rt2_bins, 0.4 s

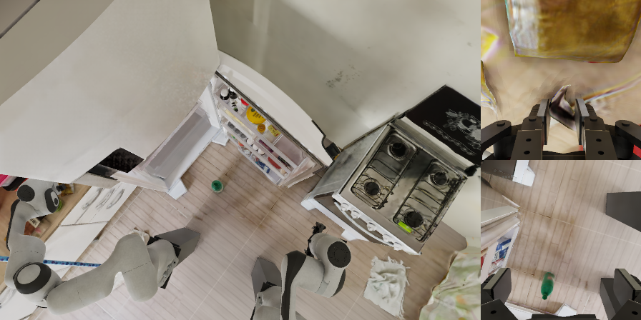R 337 -293 315, 3 1 -100, -100 0 -3, 85. L 212 963 23, 38 30 -87, -64 77 -1, 21. Camera 339 8 1475, 17 7 -98, 36 -93 0

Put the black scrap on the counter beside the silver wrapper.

0 128 128 128 128 128 128 0 129 129 128 128 127 128 215
